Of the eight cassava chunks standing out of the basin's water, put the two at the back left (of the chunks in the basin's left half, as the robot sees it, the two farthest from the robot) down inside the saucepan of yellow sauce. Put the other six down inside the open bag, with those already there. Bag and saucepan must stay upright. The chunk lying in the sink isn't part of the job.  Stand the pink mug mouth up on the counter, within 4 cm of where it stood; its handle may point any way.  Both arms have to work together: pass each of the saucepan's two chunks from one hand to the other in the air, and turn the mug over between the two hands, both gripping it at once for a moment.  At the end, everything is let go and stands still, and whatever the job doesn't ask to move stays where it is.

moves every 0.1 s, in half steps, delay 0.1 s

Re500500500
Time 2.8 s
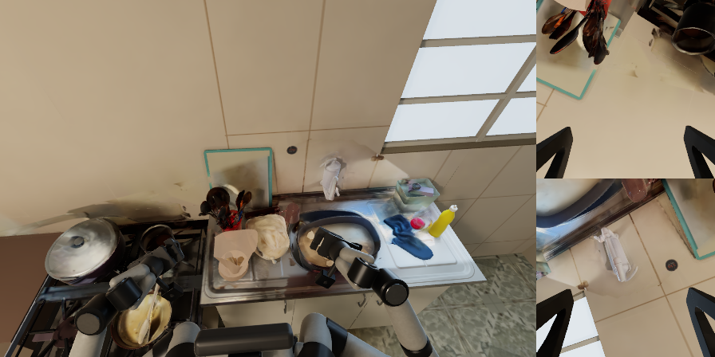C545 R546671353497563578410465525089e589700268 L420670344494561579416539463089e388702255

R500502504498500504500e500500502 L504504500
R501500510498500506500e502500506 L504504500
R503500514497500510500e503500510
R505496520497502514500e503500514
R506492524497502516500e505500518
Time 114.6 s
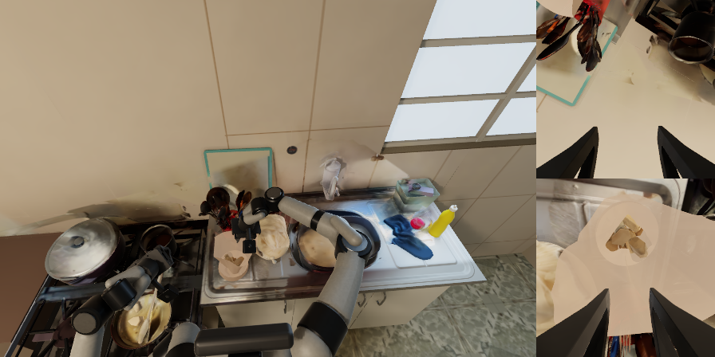C545 R474710378475597496405474484031e555652333 L416677346497563578417542463046e390707252

R540494503500510496500
R534500498498508496500
R530496502500508496500
R524496502500508496500
R518496497500504496500
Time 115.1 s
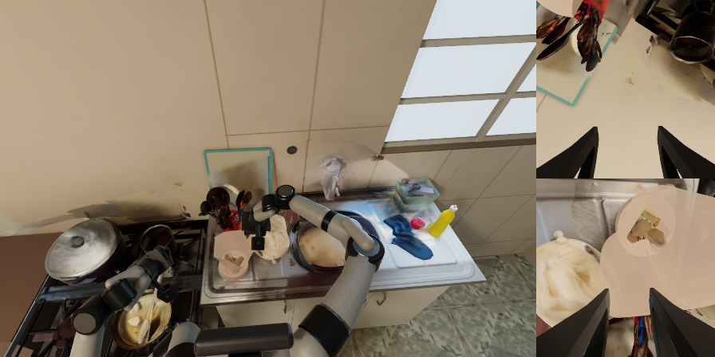C545 R482709379476597498403476492031e560648328 L416677346497563578417542463046e390707252

R518498499500504496500
R520498499500504496500
R520498499500506496500
R516498499
R508496497
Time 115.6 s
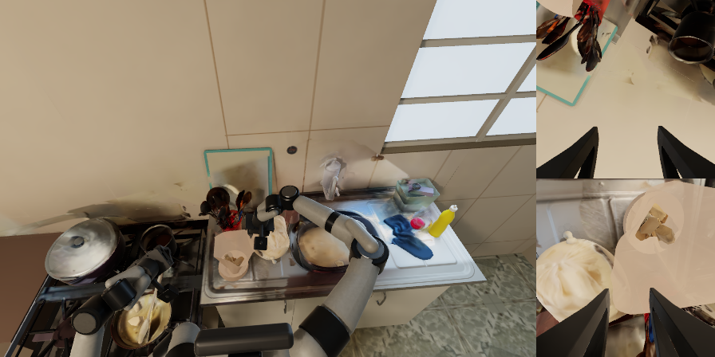C545 R485709379477597499403477496031e561647326 L416677346497563578417542463046e390707252

R504496496
R504498496
R504498496
R504498496
R504498498
hold
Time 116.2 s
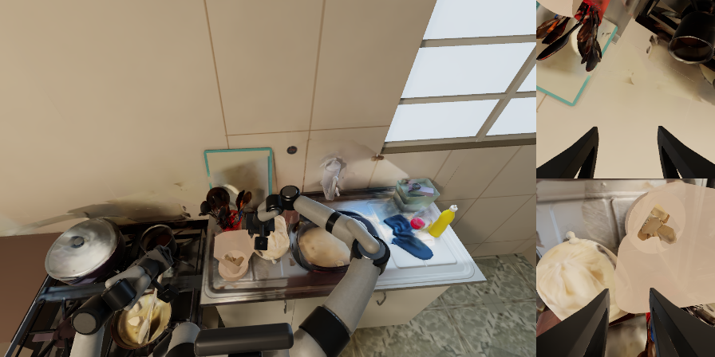C545 R486708379478598499403478496031e562647325 L416677346497563578417542463046e390707252

hold
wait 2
R528506504500514498500
R558512506500530496500
R552510508500526498500
R541506509500526500500
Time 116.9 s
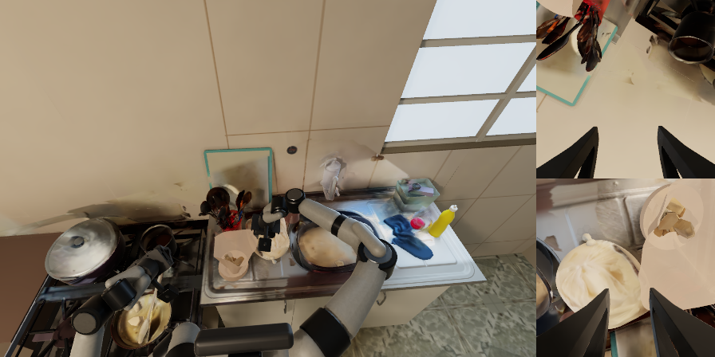C545 R495711379482598501402482510031e566645321 L416677346497563578417542463046e390707252

R538512507500532500500
R544518505500540500500
R543518509502542502500
R534516508504540502500
R532518508504538502500
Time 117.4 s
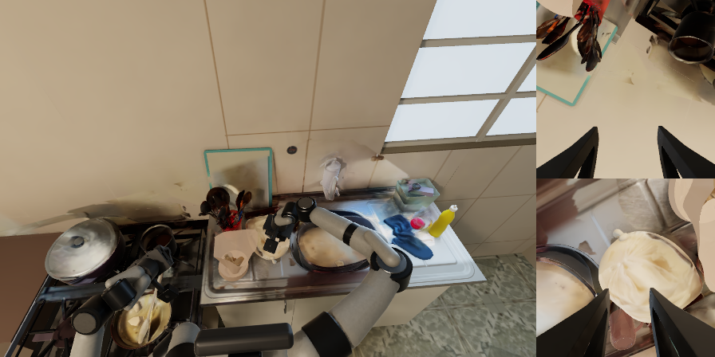C545 R505715380487599505408486537031e570643314 L416677346497563578417542463046e390707252

R530520508502540502500
R529520510502540502500
R527518510504538502500
R530520508504538502500
R530520508504540502500
